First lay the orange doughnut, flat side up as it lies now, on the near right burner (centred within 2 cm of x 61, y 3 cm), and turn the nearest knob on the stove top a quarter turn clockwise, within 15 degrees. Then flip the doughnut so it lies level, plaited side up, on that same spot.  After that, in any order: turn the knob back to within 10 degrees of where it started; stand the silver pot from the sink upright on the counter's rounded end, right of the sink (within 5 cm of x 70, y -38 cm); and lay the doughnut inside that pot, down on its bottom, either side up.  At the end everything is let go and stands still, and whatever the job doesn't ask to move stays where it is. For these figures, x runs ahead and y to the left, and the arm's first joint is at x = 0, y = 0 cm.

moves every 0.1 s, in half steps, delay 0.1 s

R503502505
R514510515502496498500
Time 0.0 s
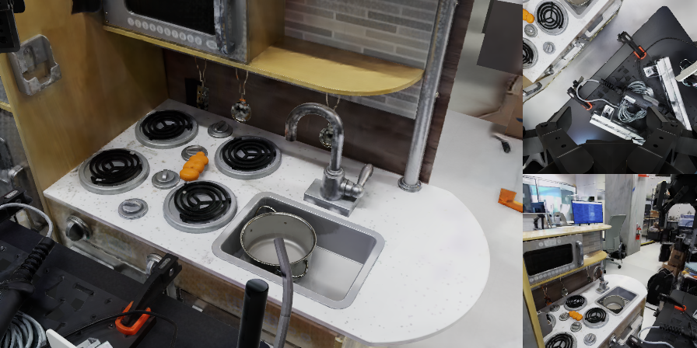C540 R438556375496600497527498404085

R529520533502490498500
R548536555505484497500
R564554580507478495500
R580574603509470493500
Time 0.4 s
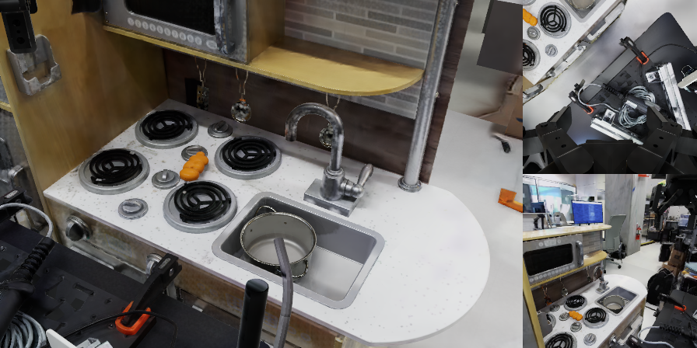C540 R443559379497600498531498405085

R588594625511464494500
R593616644514460492500
R593638658514454490500
R587660669516450491500
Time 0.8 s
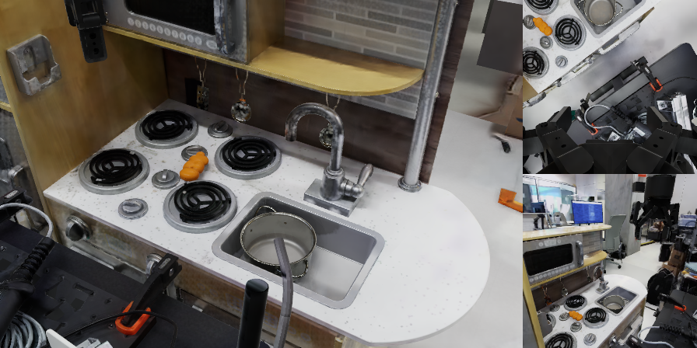C540 R454570394501600502544501410085

R578680675516448489500
R552646635512460492500
R540658635512458490500
R526672632512456490500
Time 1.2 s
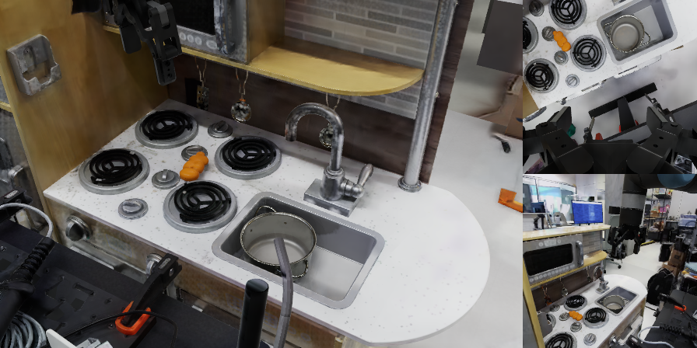C540 R464588413505600509561504421085

R517694639514450488500
R503714640514446488500
R494670607512458492500
R482674596512458492500
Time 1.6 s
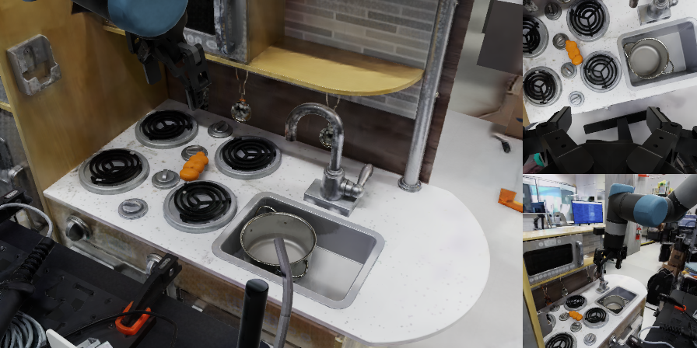C540 R467610429508598516575504434085

R469676586512460490500
R460684582512458490500
R448688576512456488500
R440682565510458490500
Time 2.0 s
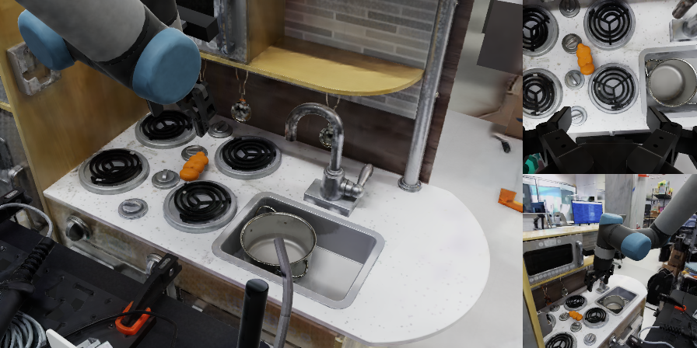C540 R464630440510597522585503448085

R439666550510462490500
R441644537508466491500
R447616525507472493500
R457586515505480497500
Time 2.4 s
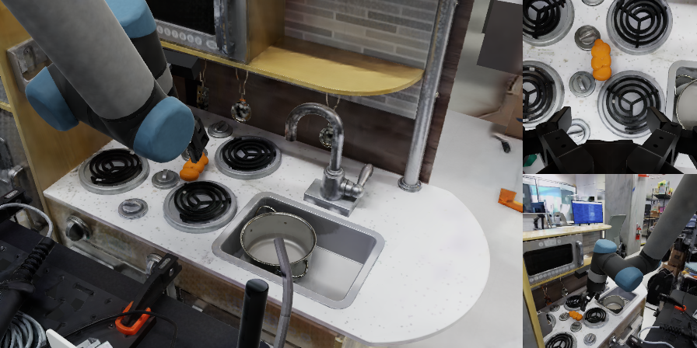C540 R459649447511596527592501462085

R468558507502486498500
R477536502502492500500
R484522499
R486514498
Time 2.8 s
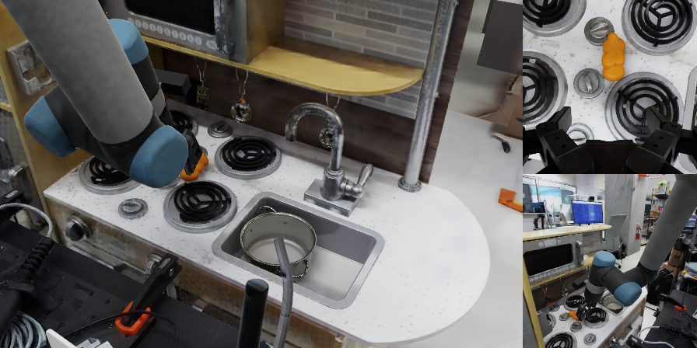C540 R456655448511595529594500466085

R489510496
R489508496
R490506496
R492504497
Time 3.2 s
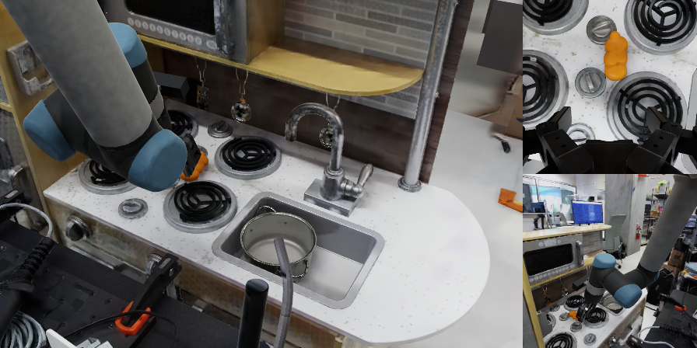C540 R455656448510595530594500467085

R496502497
hold
hold
hold
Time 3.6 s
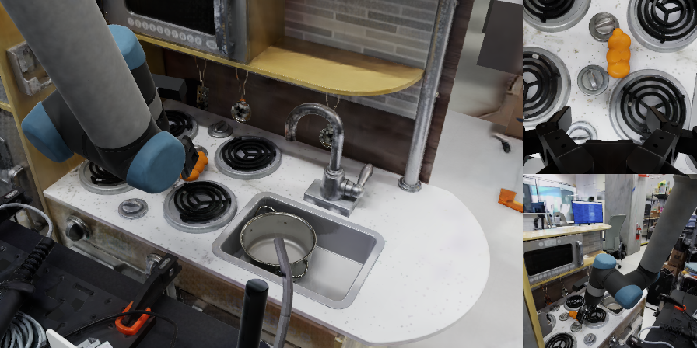C540 R454656447510595530594501467085

hold
R508502512502500498475
R515506521504500499475
R519510530507502497475
R524512539509502495490
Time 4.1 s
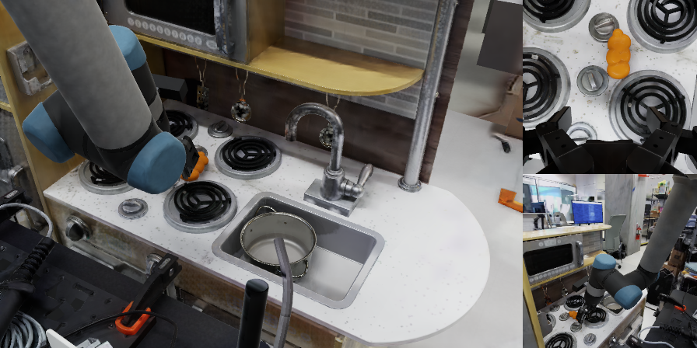C540 R455657448510595530594501467076

R528512541509502495484
R529512543511502496500
R529512545511502496500
R527512545511502496500
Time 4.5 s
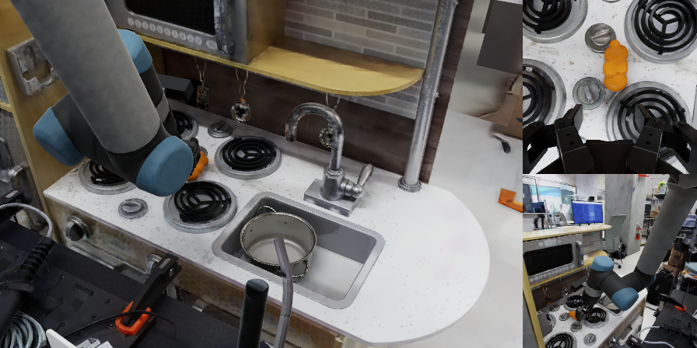C540 R458659453512594533594500467060

R527514545511502496500
R527514543511500496500
R526514541511500496500
R521510534509500497500
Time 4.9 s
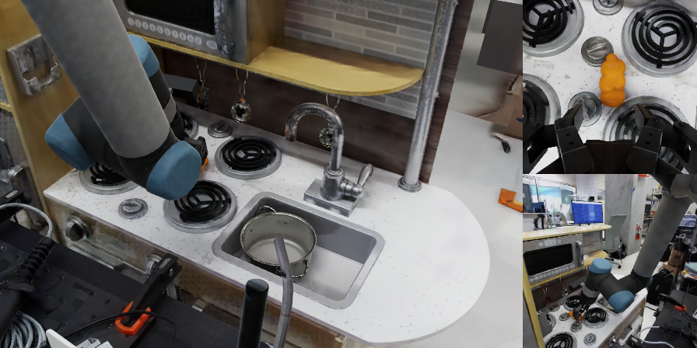C540 R461660458513592537594500466060

R519512532509500497500
R518512527507502497500
R516514525507502497500
R515512521
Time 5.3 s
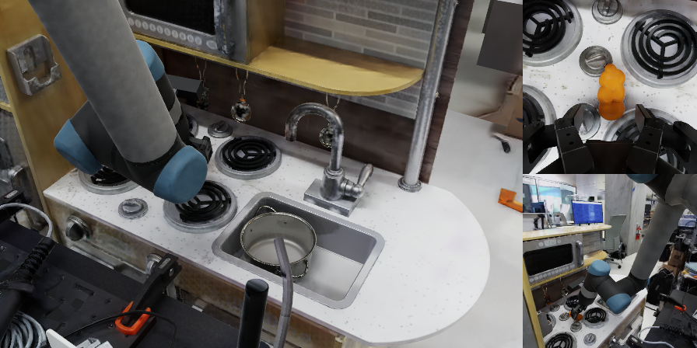C540 R462662461514591540594500466060

R513512518
R509512516
R508514515
R508514515
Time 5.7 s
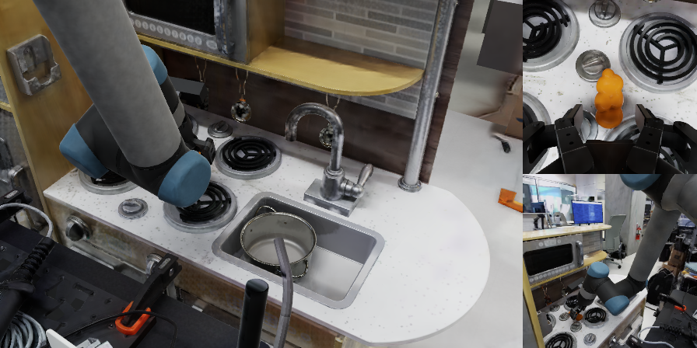C540 R464664463515590541594500466060

R506514515
R506512513
R506510513
R506510511
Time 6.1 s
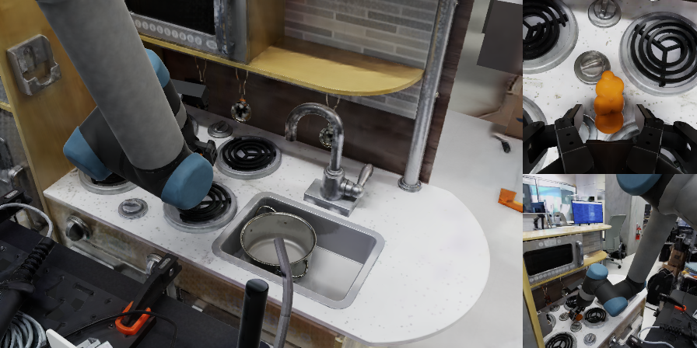C540 R464666464515590541594500466060

R506508511
R505506509
R505506509
R503506507
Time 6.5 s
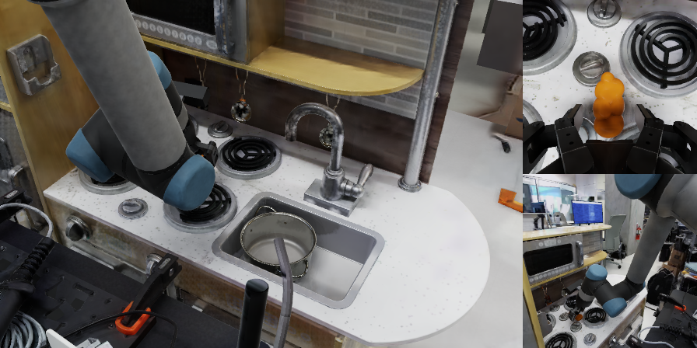C540 R464667465515590541594500466060

R503506507
R503506507
R505504507
R505504507
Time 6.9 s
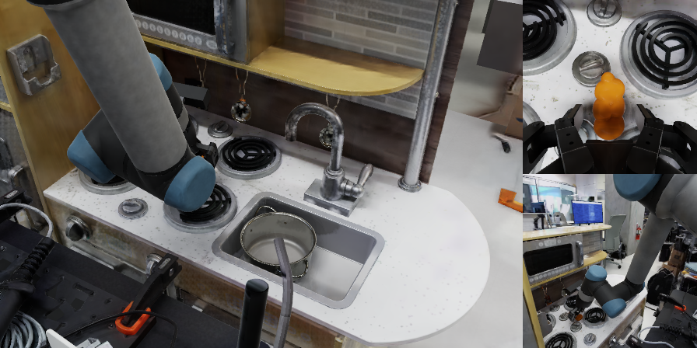C540 R464668465515590541594500466060

R505504507
R505506507
R505506509
R503506509
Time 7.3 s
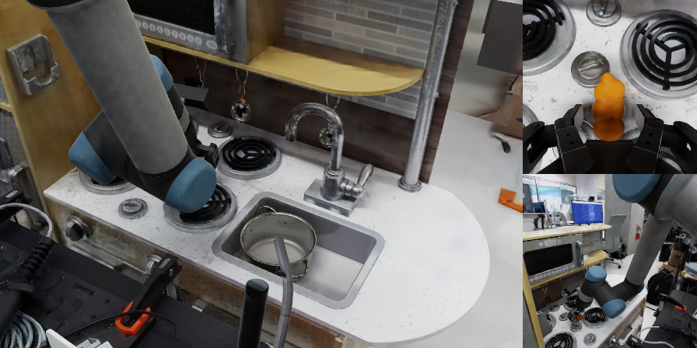C540 R465669465515590541594500466060

R503506509
R503504507
R503502505
R503500505
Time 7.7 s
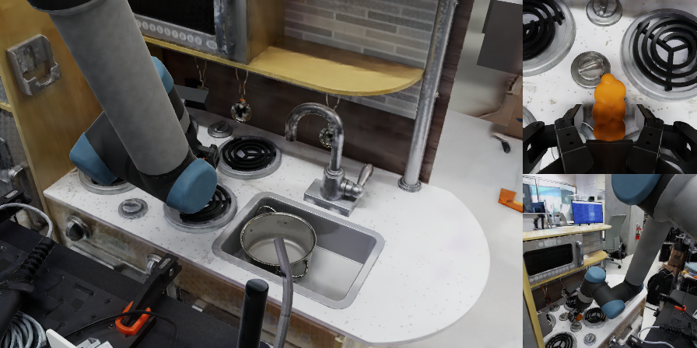C540 R465669466514590541594500466060

R503498505
R504498503
R504498503
hold
hold
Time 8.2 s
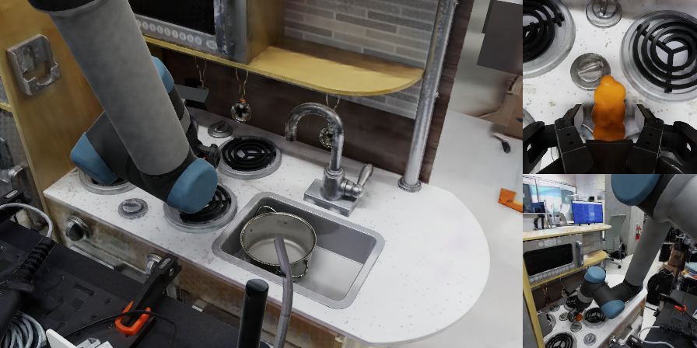C540 R465669466515590541594500466060

hold
hold
R500502498500500500460
R500502498500500500460
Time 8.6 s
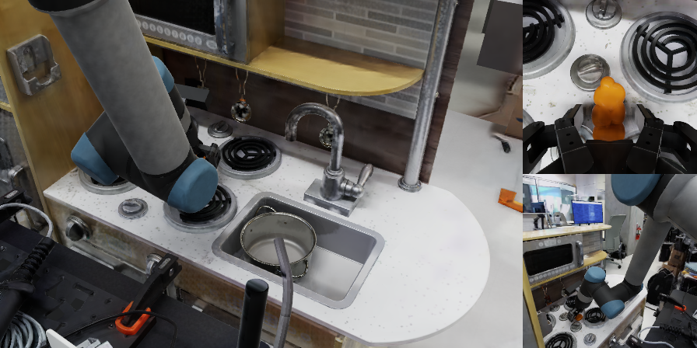C540 R465669466515590541594500466060

R500502498500500500460
hold
R500500498500500500460
R500500498500500500463
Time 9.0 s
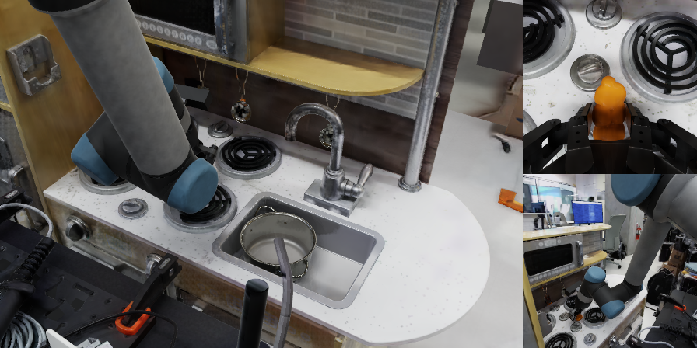C540 R465669467515590542594500466036

R500500498498500500464
R500500498498500502464
R500500498498500502464
hold
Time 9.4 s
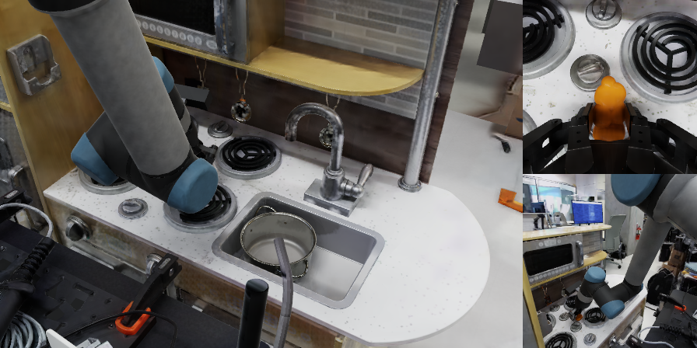C540 R465669467515590541594500466035

hold
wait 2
R498488498
R498476498
R499466496
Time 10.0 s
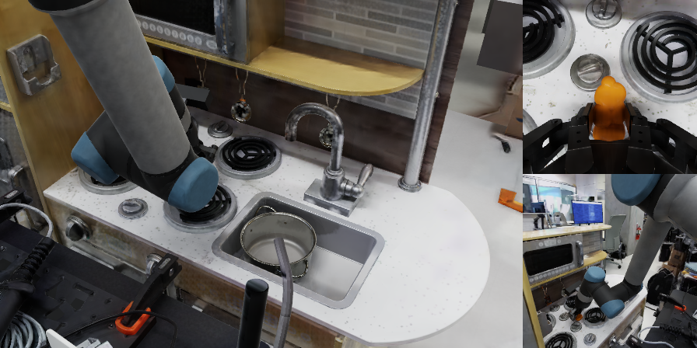C540 R465669466514590541594500466035

R497456493500490500490
R496452489502480498490
R494448487502470498490
R492450486502466500490
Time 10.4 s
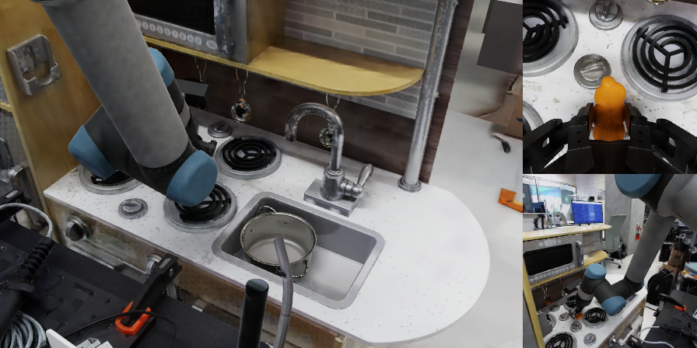C540 R464665465513590541595500470035

R492452486502466500490
R493462491502474500490
R497472495502482500490
R498480498502490500490
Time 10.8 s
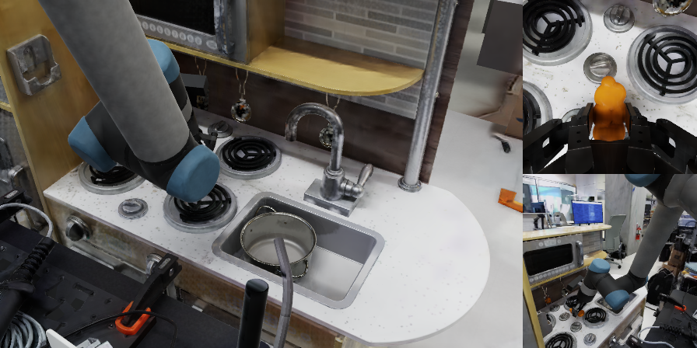C540 R464661463508590542598500483035

R500484502
R500486502
R499488504
R499490504
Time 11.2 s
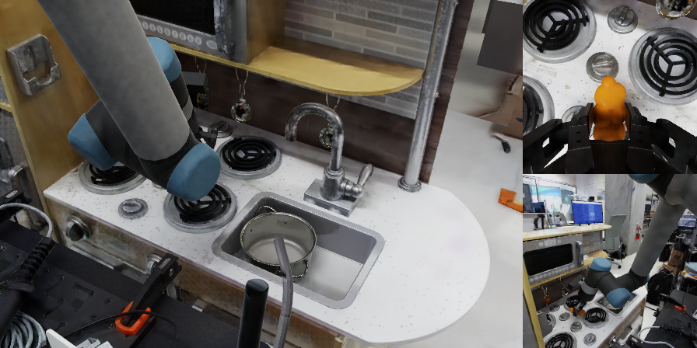C540 R464660463507590542599500485035

R499492504
R500496502
hold
hold
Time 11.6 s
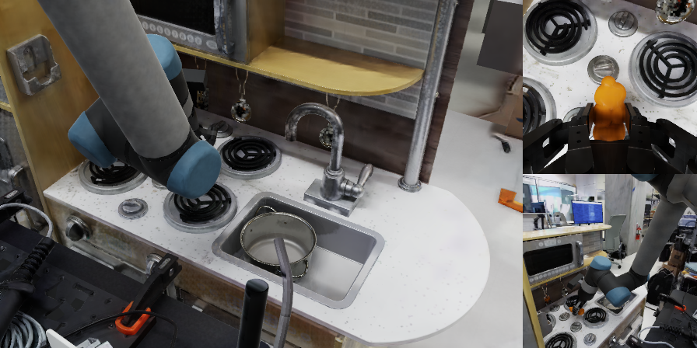C540 R463659463506590543599500485035

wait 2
R504502489500484500490
R508502477500468500490
R512502467500452500490
R513500462500440500490
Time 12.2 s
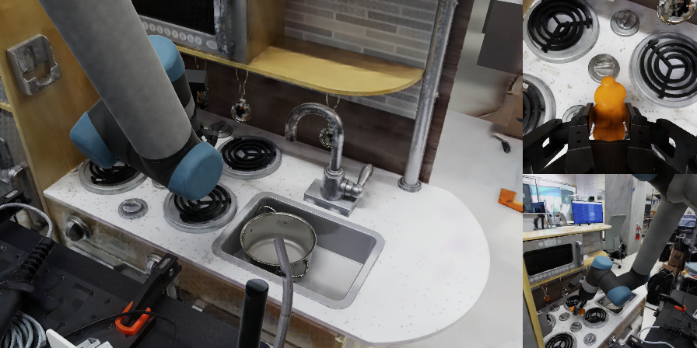C540 R464659462503590543600500493035

R513500458500434500490
R514500456500432500490
R514498456500430500490
R516498454502430500490
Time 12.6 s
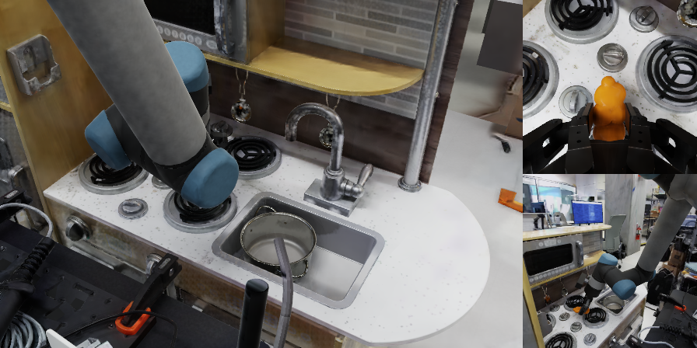C540 R466659456491590542598500520035

R516498454502430500490
R518498456502430500490
R514496468502448500490
R513496470502448500490
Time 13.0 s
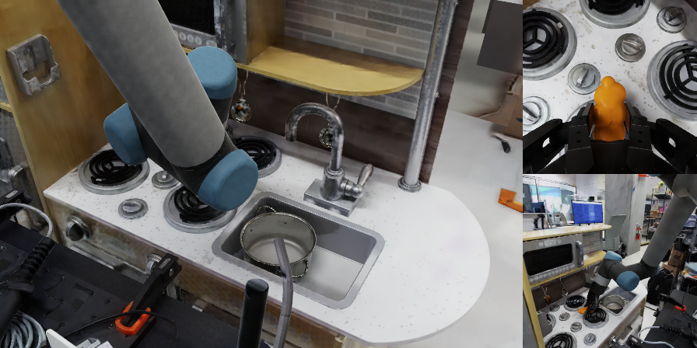C540 R467660451479590538588501547035

R513496470502452500490
R513496474500458500490
R515496474500456500490
R514496476500456500490
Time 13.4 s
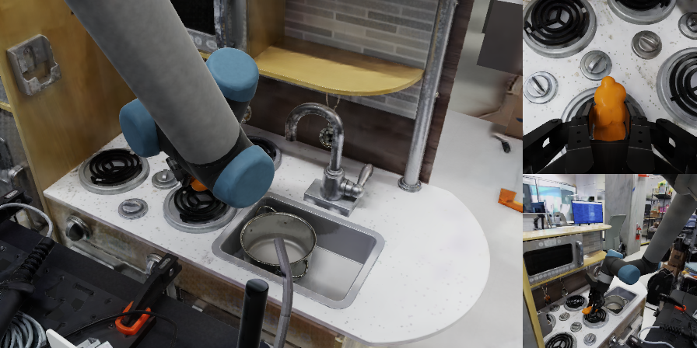C540 R468660447472590534578501562035

R514498476500456500490
R511498482502466498490
R511500482502466498490
R511502482500466498490
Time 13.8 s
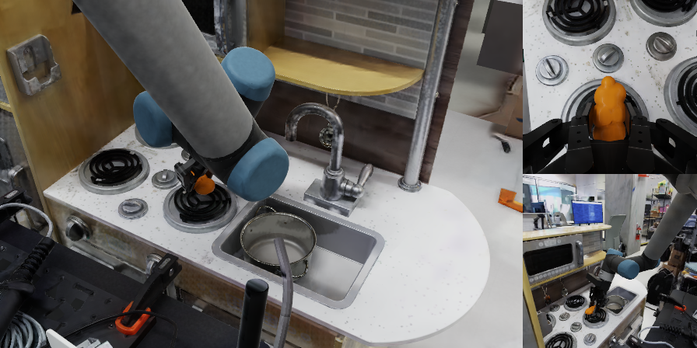C540 R469659444466590529567501574035

R511504482500464498490
R511504484500468498490
R511506486498474498490
R510510488498482498490
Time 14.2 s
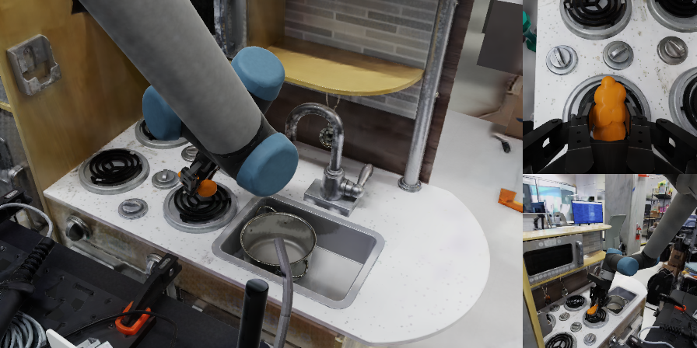C540 R470659443463589525556500583035

R510514490498488498490
R508516489498490500490
R508518489498492500490
R506518491498494500490
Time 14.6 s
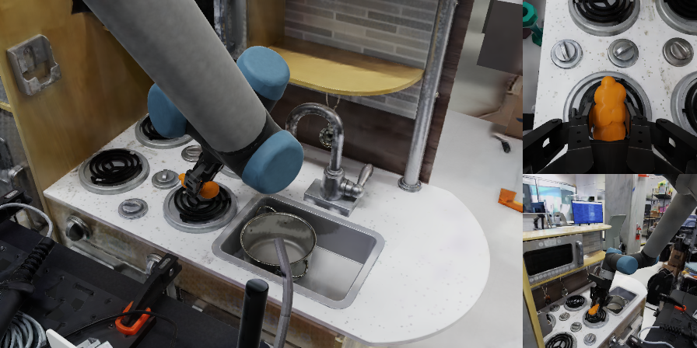C540 R470660442462589523552500585035

R506516491
R506516491
R505514493
R505514493
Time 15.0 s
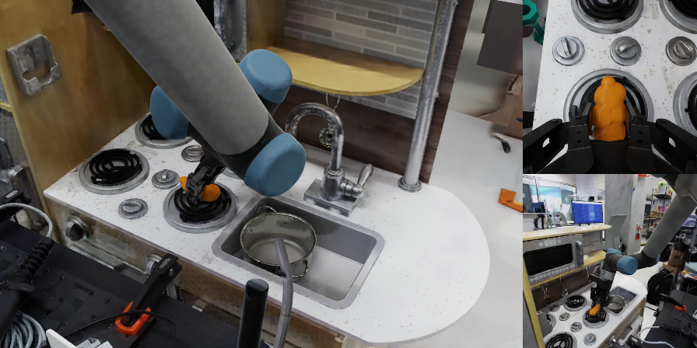C540 R471661441461589523551500586035

R503516494
R503516494
R503516494
R503516494
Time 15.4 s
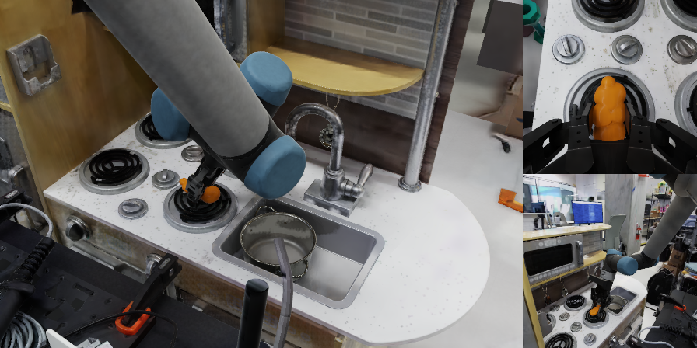C540 R471662441461589523551500586035

R503518494
R503518494
R503518496
R503516496
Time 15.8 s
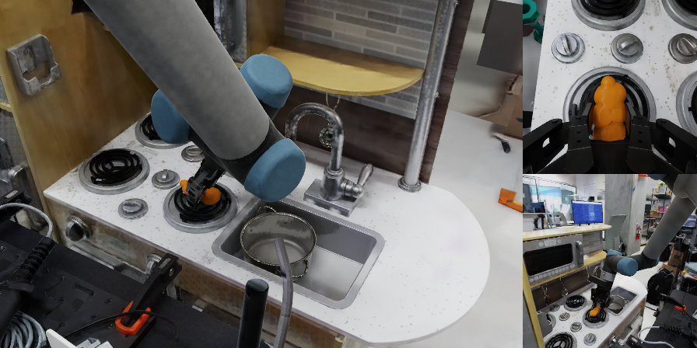C540 R471663441461589523551500586035

R505514497
R505512497
R505510497
R505510497
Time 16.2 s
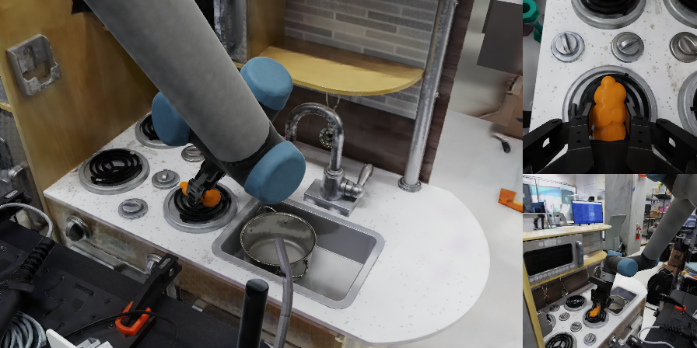C540 R471664441461589523551500586035

R503506496
R502504498
hold
hold
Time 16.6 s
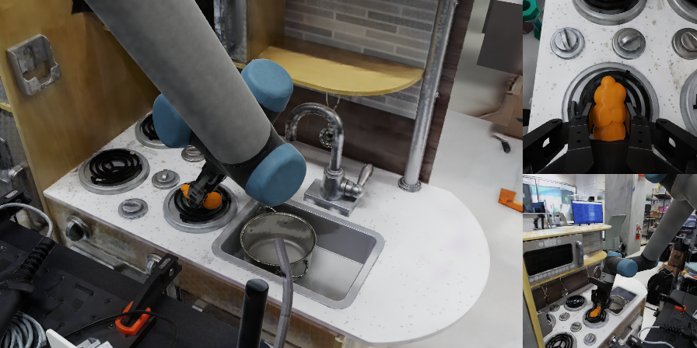C540 R471665440462590522550501586035

R498498500500498500521
R498498500500498500521
R498496500500498500521
R498496500500500500521
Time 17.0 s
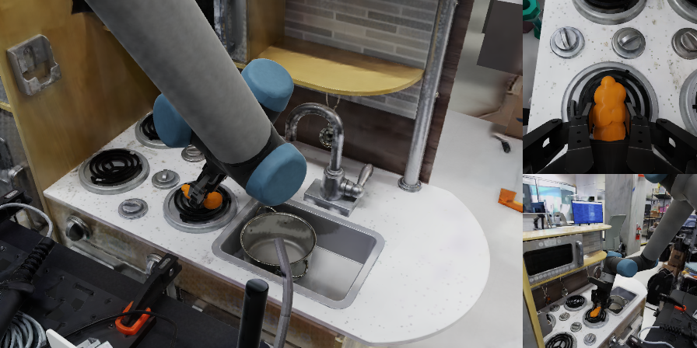C540 R472665440462590522550500587035

R496484499497496495521
R494472499496494489506
R492462499494492485500
R490452498493490483500
